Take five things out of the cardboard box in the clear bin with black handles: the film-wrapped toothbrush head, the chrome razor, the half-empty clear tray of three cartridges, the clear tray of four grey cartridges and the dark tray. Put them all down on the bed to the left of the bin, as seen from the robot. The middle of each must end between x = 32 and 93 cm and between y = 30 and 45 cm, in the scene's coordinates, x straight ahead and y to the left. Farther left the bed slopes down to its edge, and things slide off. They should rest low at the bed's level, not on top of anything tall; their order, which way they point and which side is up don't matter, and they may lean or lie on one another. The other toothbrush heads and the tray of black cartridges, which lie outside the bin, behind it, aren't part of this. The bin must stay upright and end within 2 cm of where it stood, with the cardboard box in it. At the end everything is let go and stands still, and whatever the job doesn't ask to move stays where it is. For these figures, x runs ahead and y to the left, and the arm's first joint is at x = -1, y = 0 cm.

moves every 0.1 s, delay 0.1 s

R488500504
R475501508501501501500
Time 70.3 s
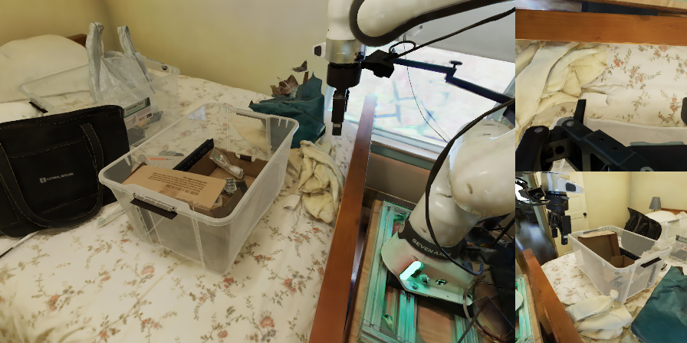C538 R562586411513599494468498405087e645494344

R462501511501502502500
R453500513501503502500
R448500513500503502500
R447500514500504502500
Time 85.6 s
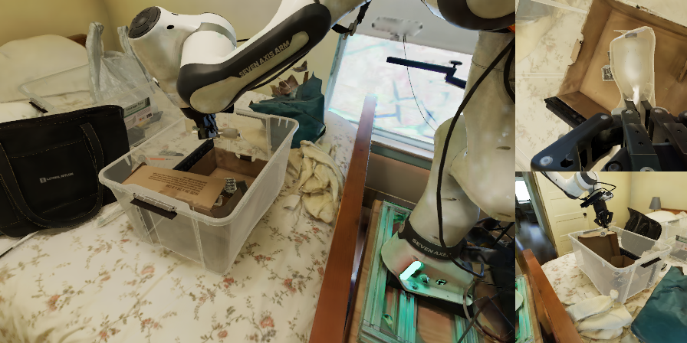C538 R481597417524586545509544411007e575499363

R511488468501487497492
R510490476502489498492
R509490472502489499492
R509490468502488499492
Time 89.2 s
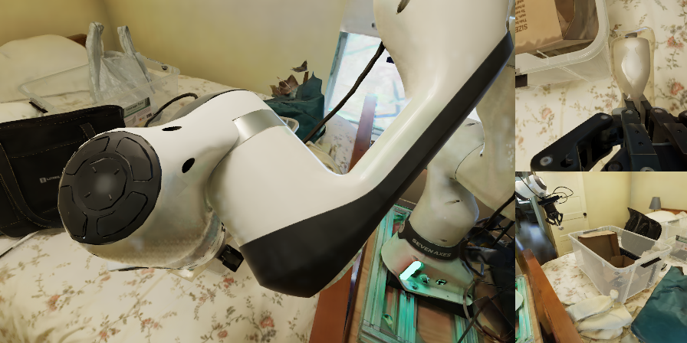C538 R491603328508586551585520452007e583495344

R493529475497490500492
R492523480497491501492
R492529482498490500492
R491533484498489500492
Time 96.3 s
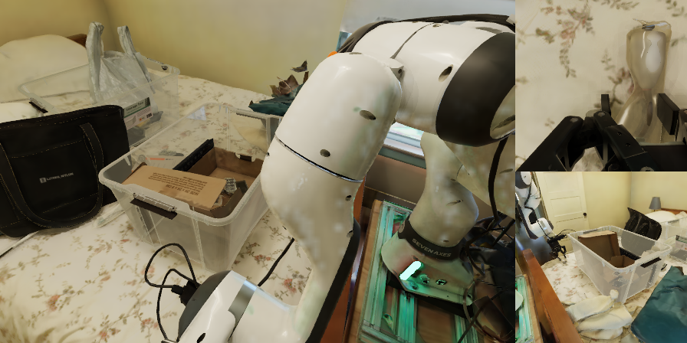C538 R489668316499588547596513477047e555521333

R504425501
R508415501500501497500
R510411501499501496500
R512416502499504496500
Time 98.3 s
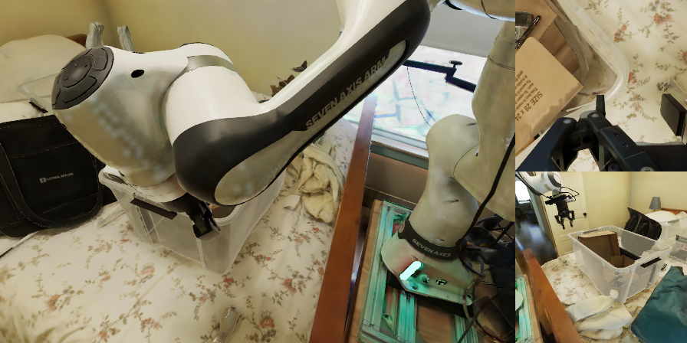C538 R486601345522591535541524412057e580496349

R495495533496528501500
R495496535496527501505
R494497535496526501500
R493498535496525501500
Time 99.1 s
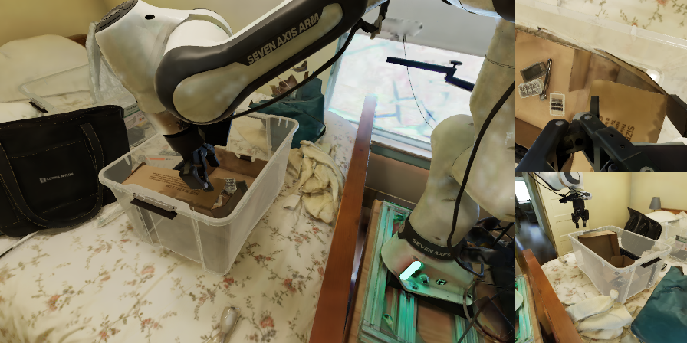C538 R485598373528594520489524404066e579496357

R484505536495524502500
R482506536496524502500
R481506536496524503500
R480507537496524503505
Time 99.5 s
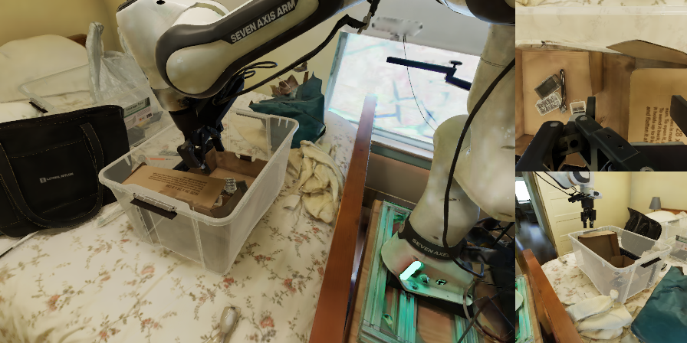C538 R484598389528595511463522410071e577497362

R479507537495525504505
R479508536495526504506
R479510534495527504500
R479512530496528504505
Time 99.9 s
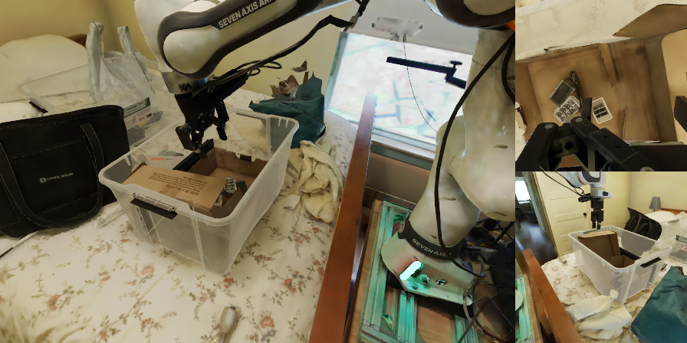C538 R482598401526596504442519420077e575499366

R479513527496528504500
R480515523496528504505
R480515521496528505500
R481517522496527505500
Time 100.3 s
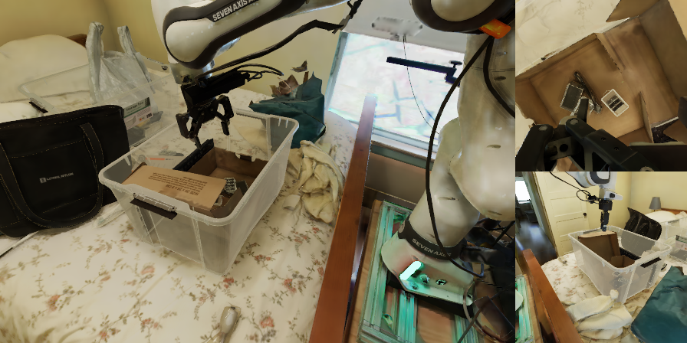C538 R480600411521598496421515440083e573501370

R481519523496526505500
R481524526496523504500
R481530529497521504500
R481537529497521503500
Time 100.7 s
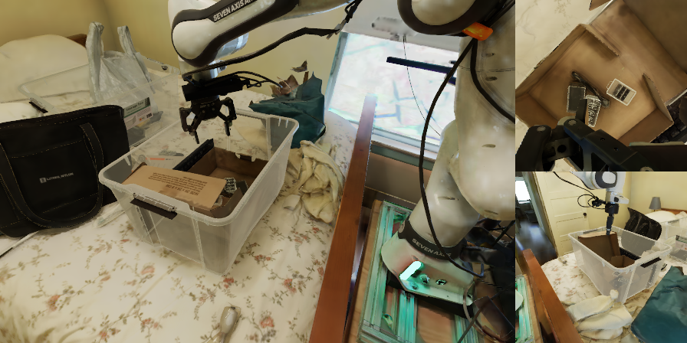C538 R479605419514599491408510462084e571503373

R481542527496522503500
R481546523496523504500
R482549520496523504500
R484551515497523504500
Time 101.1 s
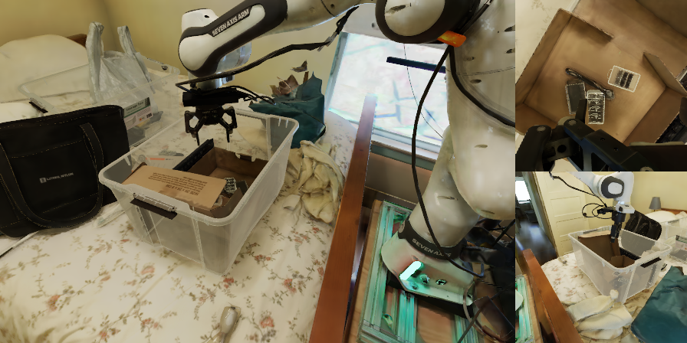C538 R477615429508599487401506484084e567506377

R486553510497523504500
R488554505497522504500
R490555501496520504500
R492555499496514503500
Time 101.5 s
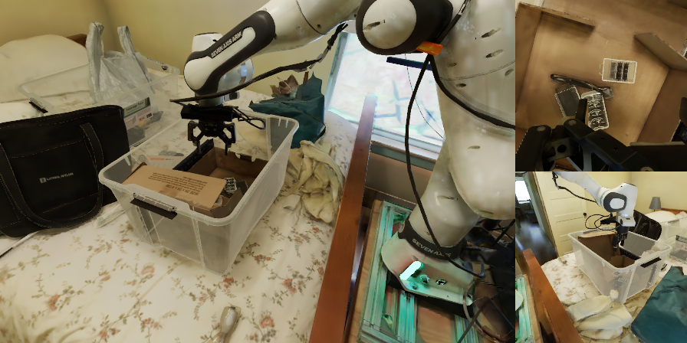C538 R475629433501599486400502507084e563511380

R493555499497508502500
R493553498497504501500
R492548497497502501500
R491542496497501501500
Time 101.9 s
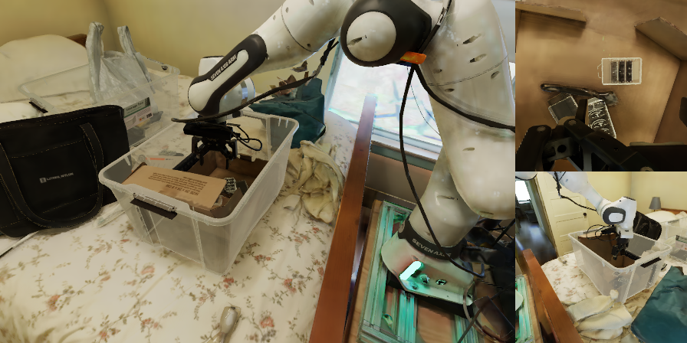C538 R476643435499599486401501516084e559516382

R490530496496500502500
R489525496496500502500
R488522496496499502500
R488521497496499502500
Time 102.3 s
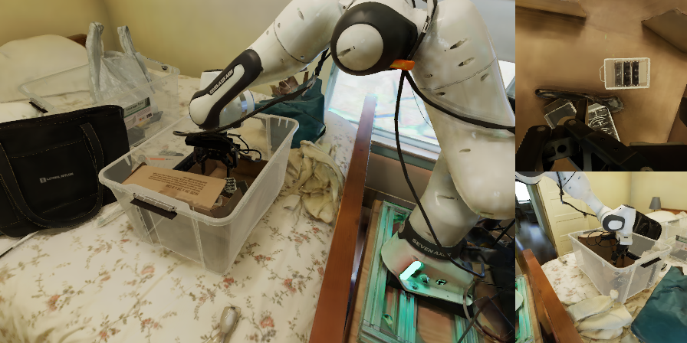C538 R477651435499599486402501517084e556520383

R488521497496499502500
R487521497496499502500
R487521497496499502500
R487521497496498502500
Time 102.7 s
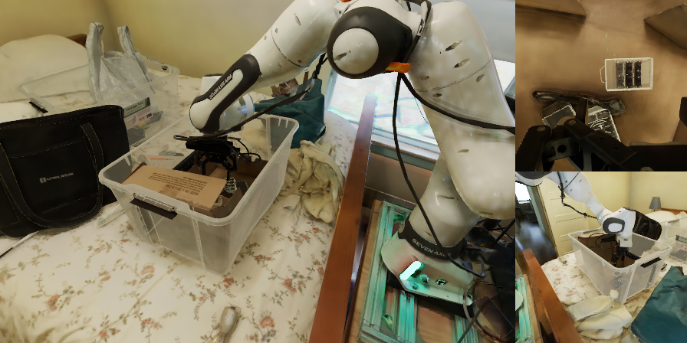C538 R477654435499599486402502518084e555521384

R487520497496498503500
R488518497496498503500
R488514497496498503500
R488512497496498502500
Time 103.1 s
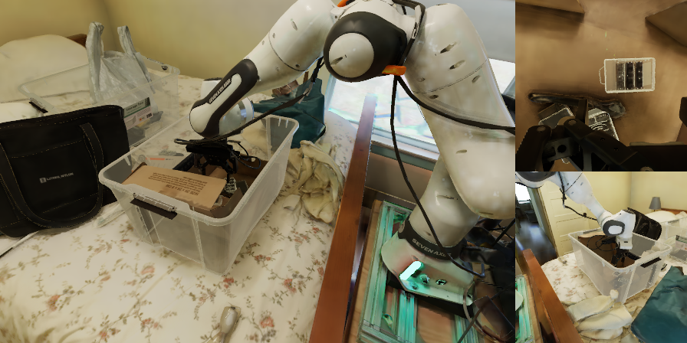C538 R477657435499599486402501518084e554523384

R488510496496499502500
R488510496496499502500
R488510495496499502500
R491510497497498502500
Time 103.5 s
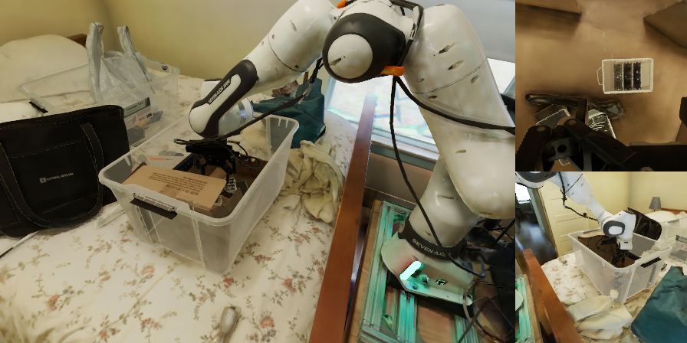C538 R475657435498599486402501518084e554524385

R494507498
R497504499
hold
R500497499
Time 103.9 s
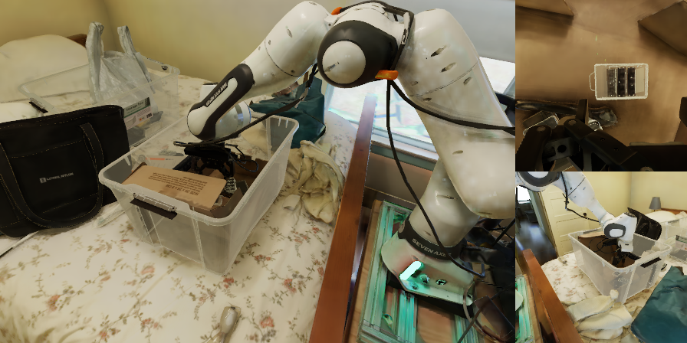C538 R473660434497599484401499516084e552526386

R502497498
R502497498
R503498498
R503498498
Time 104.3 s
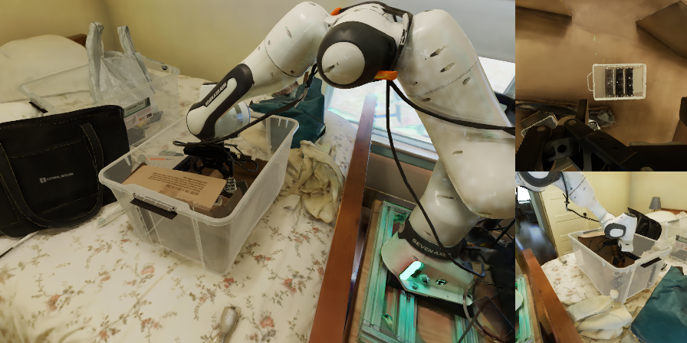C538 R473660434497599484401499516084e552526386

R502497499
R502497499
R502497499
R502497499
R502497499
R502498499
R502499499
R503500500
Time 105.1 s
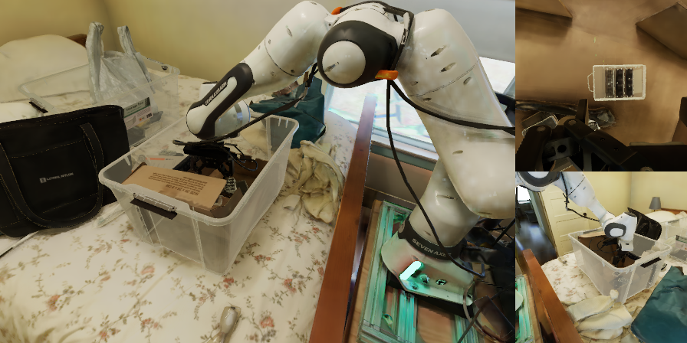C538 R473659434497599483401499516084e552526386

R503500500
R503501500
hold
hold
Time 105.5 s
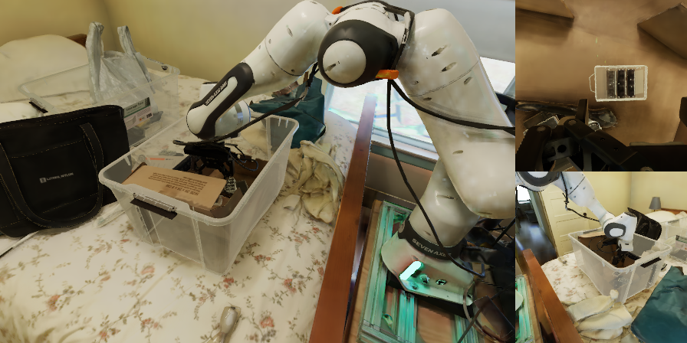C538 R473659434497599483401500516084e552526386

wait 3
R500511498
R501523495
R500531493
R497535493
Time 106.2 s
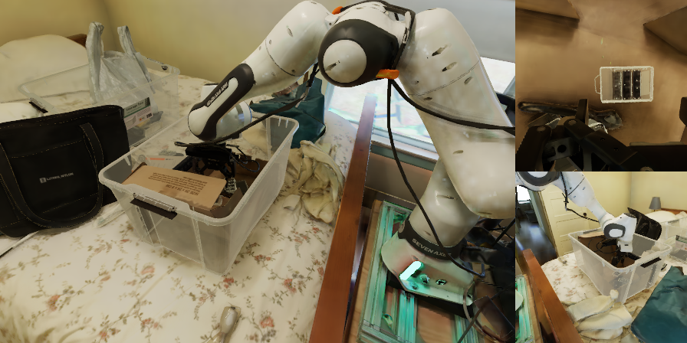C538 R475661433498598483401501516084e552526386

R495535494
R493529497
R492525499
R491521500
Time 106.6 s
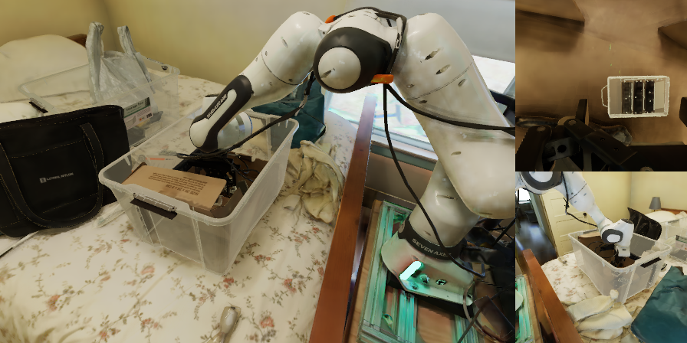C538 R476668431499599483401502516084e551529386

R490519500
R490518500
R490519501
R489519501
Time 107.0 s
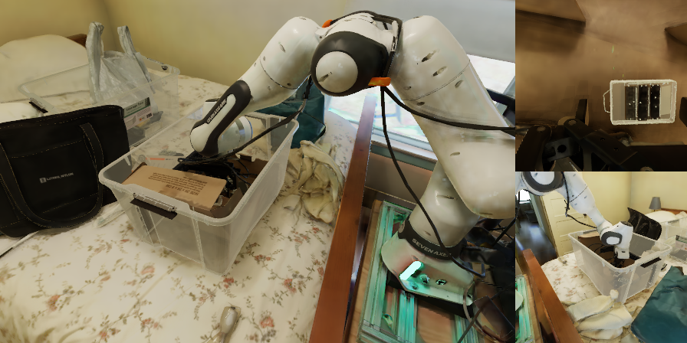C538 R477671430499599483401502516084e550530387

R489518501
R489516502
R488514502
R488513503
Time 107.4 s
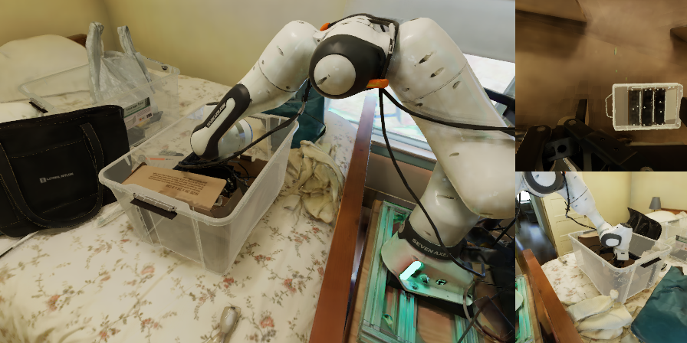C538 R477674429499599483401502516084e549532387

R488512503
R488511503
R488511503
R487510503500501502460
R489510503500501501460
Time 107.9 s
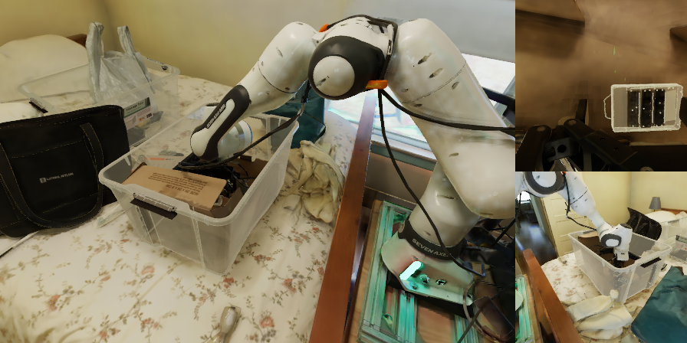C538 R476674430498599483401501516082e549532387

R493508502500500501460
R498508501500500500460
R502511500500500499460
R504512499499500498460
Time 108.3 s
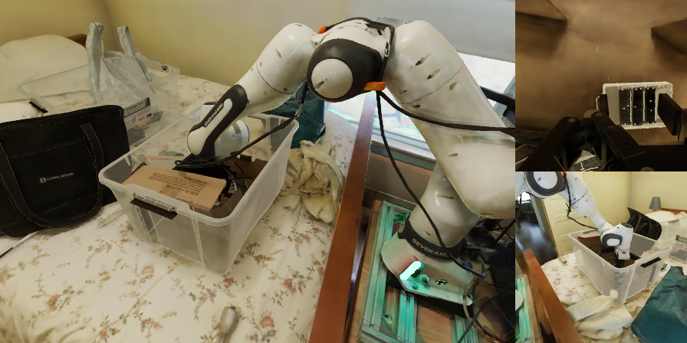C538 R473673431496599484401499516045e548533387

R505514498499500498460
R505515497499500498469
R504515497500500498480
R505513496500500498490e497506500
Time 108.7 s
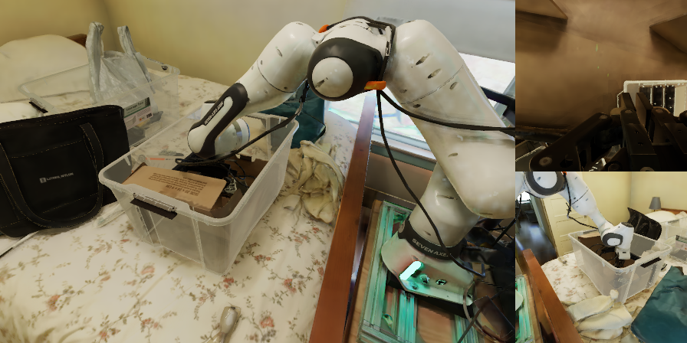C538 R473673431496599483401499517004e549533387

R505513496
R505512496
R505512496
R505512496
R505512496
R505512496
R505512496
R505512496
R505512496
R505512496
R505512496
R505512496
R505512496
R505512496
R505512496
R504497498
R504482501
R504475502501494499514
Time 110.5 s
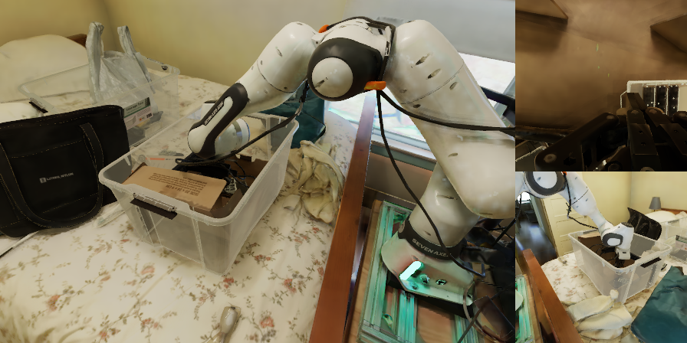C538 R473673431496599483401499517000e549533387

R504468503502488500506
R505466503503481501511
R506465503503476502500
R508467501504474502514
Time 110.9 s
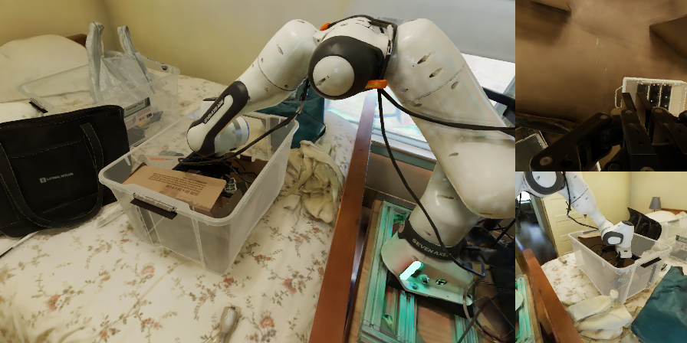C538 R472670432496599485400496505011e549532387

R510469500503473502509
R511471499504473502514
R511471499504473502508
R511471499504473503514
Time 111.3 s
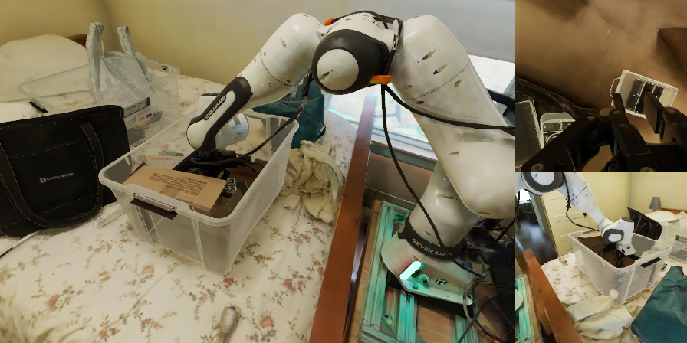C538 R471667433496599487402494479028e551530387

R510472499504473504508
R510473500505473504514
R510473500505473504508
R509474500506472504514
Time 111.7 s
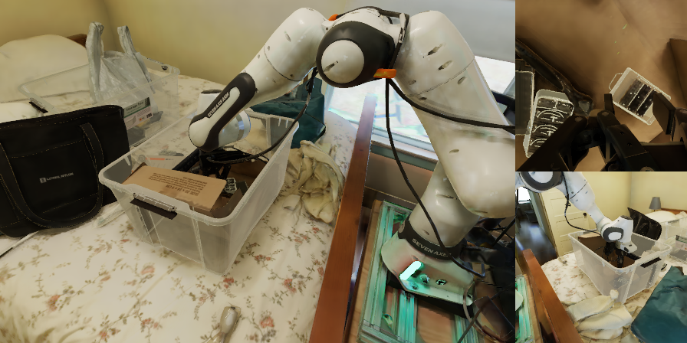C538 R471664434495599489413490451048e553527389

R509474499506472504508
R509475499506472504514
R509476499505473504508
R509476500505473504514
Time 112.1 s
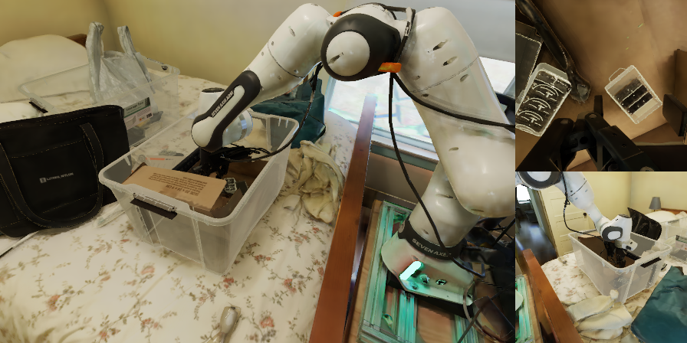C538 R471663434493599491428489432062e554526390

R508477500506473504508
R508477500506473504512
R508477499506472504506
R507478499506473503500
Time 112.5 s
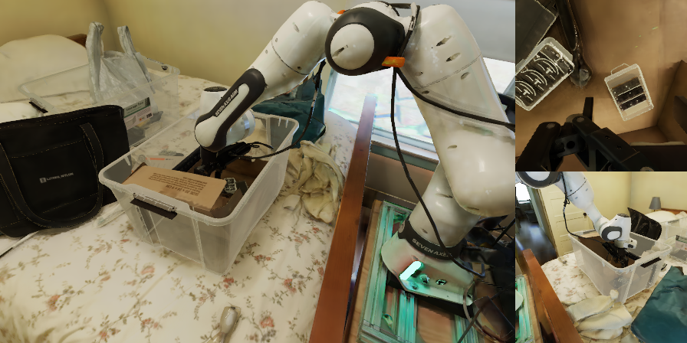C538 R471661434491599492449489415077e556525391

R507478499506474503500
R506479499506474504500
R505480499506473504500
R505481499506473504500
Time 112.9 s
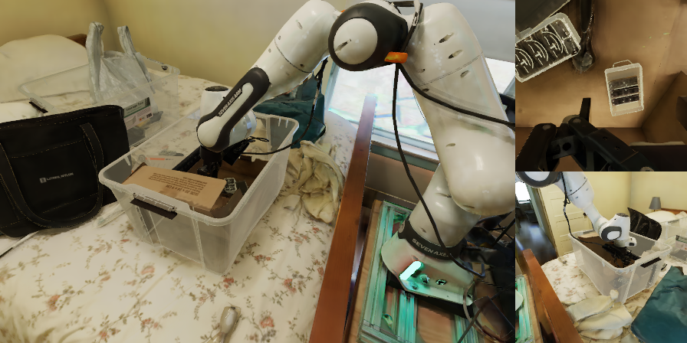C538 R470661434489599493472490404079e558524393

R504482500507472504500
R503484499507472504500
R503485499507472504500
R502487498506472504500
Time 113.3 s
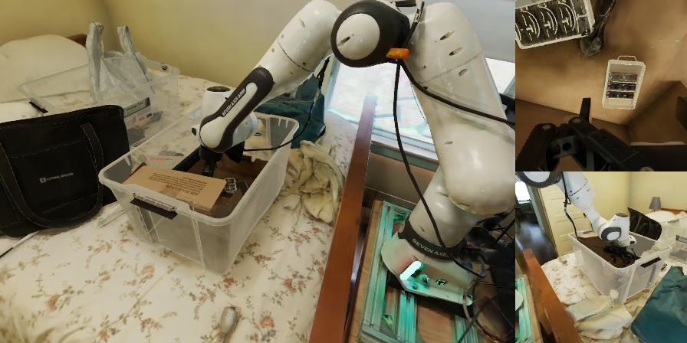C538 R468660434486599494499493400079e559524396

R501489499506473504500
R502490500505481503500
R503490501505488502500
R504491501504493501500
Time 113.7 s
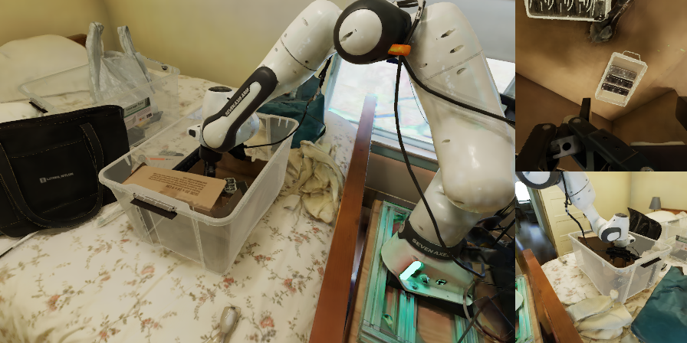C538 R467660433483598493522497402079e561524398

R504490500504495501500
R504489500503497500500
R504489501503497500500
R505489501503498500500
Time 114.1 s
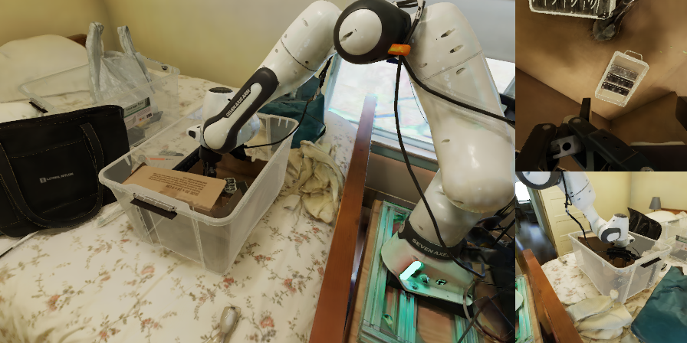C538 R467660433483598494525498403079e561524398

R505490501
R505491499
R504493499
R502496499
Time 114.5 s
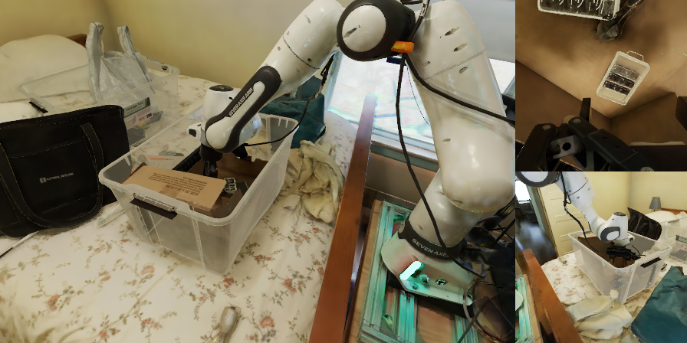C538 R468658433483598495527500404079e562522398

hold
hold
R500503500
R499502501
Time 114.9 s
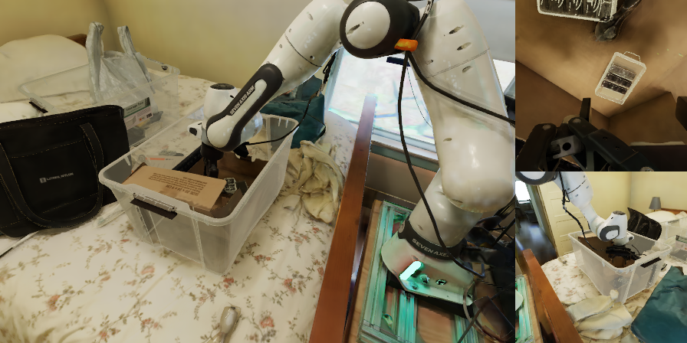C538 R469657433483598496526500404079e563521397

R499502501
R498502501
R498502501
R498502501
R498502501
R498502501
R498502501
R498502501
R498502501
R498502501
R498501501
R498501501
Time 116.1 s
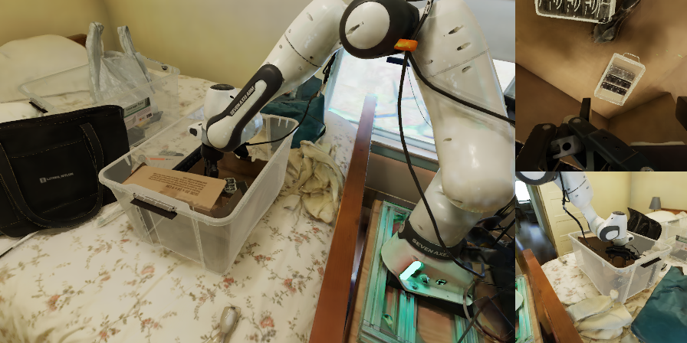C538 R469657433483598495526500403079e563521397

R498500501
hold
hold
hold
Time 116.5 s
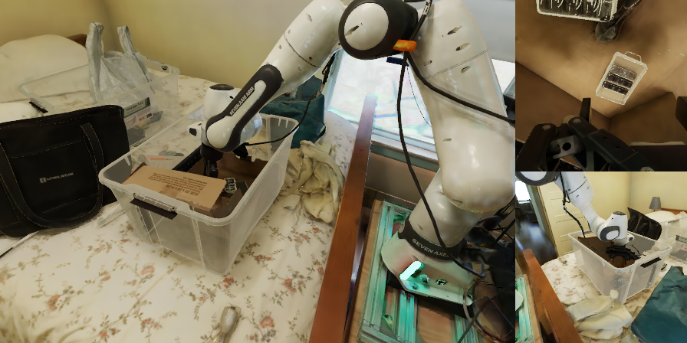C538 R468657433483598496526500403079e562522397

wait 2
R501513500500505500493
R500526500500509500493
R499535500500511500495
R497537500500510500500
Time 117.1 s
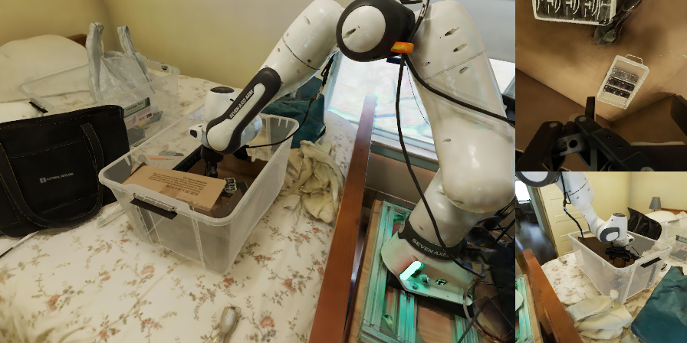C538 R469661433483598496521500402072e561523397

R496532500500508500500
R495521501500506501500
R494515502500504501500
R495512502
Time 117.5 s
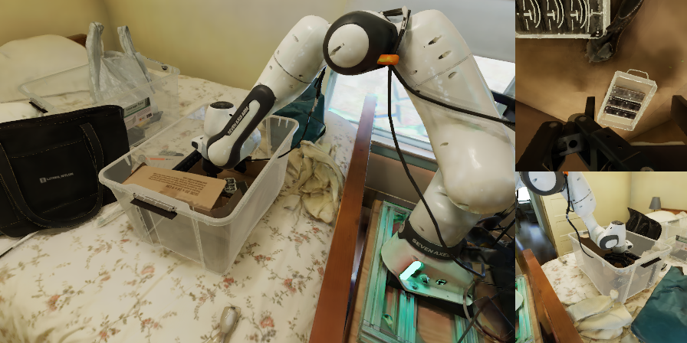C538 R469671433484599498514500401072e557529398

R495510502
R496510501
R496510500
R496510500
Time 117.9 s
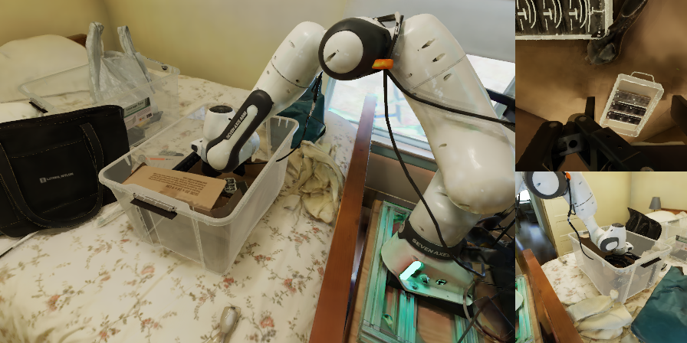C538 R468673433483599498514500401072e556532399

R496509500
R497507501
R497505501
R498503501
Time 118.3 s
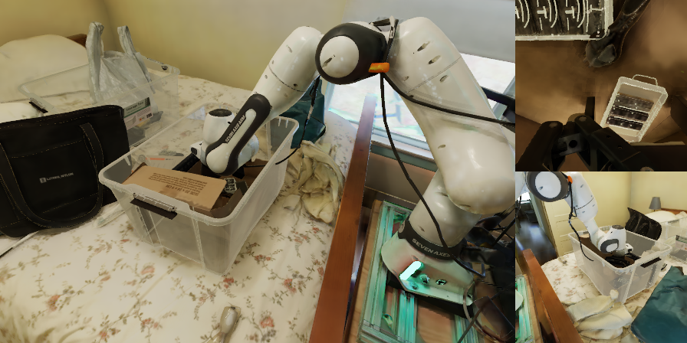C538 R467676433483599498513500401072e555534399

R498502501
R498501501
hold
R499500500500501501460
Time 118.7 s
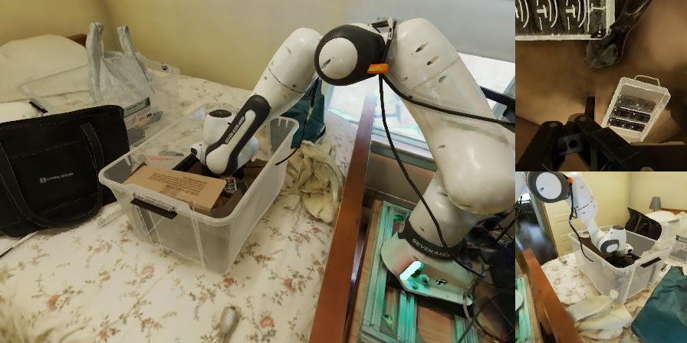C538 R467677433483599498513500401072e554534399

R499500500500501501460
R499500500500501501460
R501500499499501500460
R504500500499501500460
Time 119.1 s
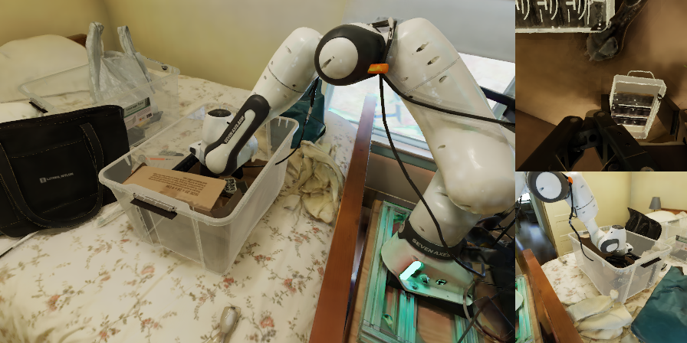C538 R466676433483598498514500401044e554534399

R505498500499501500460
R505498500499501500460
R505498500499501500460
R505498500
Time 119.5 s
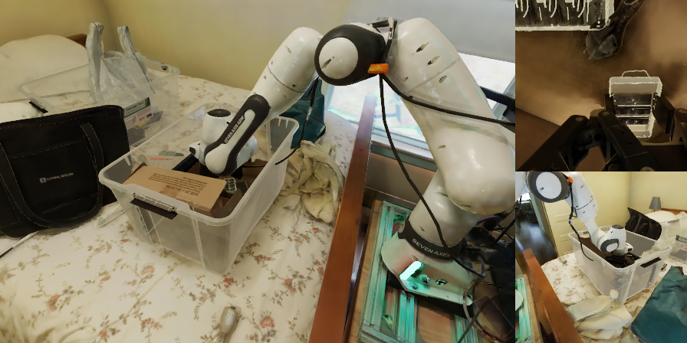C538 R466676433483598498513500401040e554534399

R505498500
R505498500
R505498499
R504498498
R504498497
R503498496
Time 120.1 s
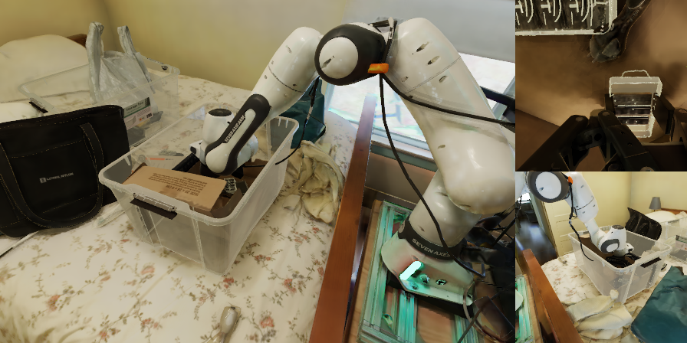C538 R467676434483598498513500401040e555534399

R502498496
R501499496
R500499497
R499499498
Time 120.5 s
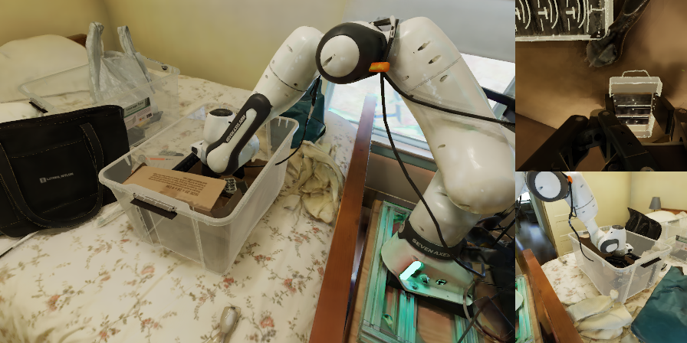C538 R467676433483598498512500401040e555533399

R499499499
R498499500
R498499501
R499499501
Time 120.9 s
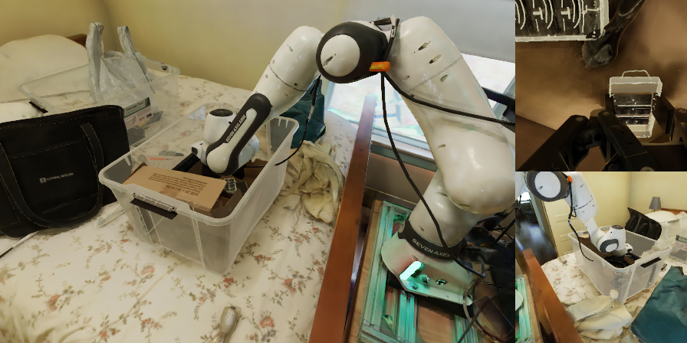C538 R467675433483598497512499401040e555533399

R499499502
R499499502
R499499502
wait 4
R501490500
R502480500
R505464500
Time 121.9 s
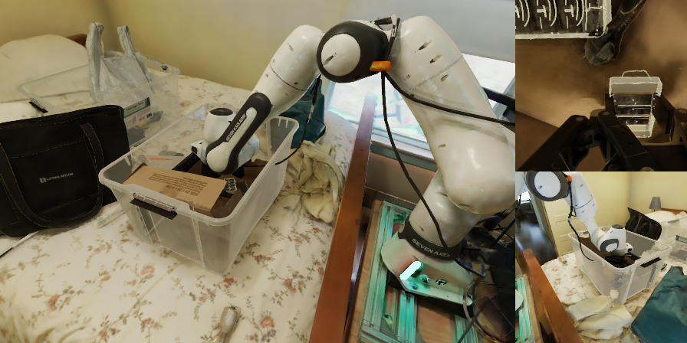C538 R467674433482598498513500401040e556532399

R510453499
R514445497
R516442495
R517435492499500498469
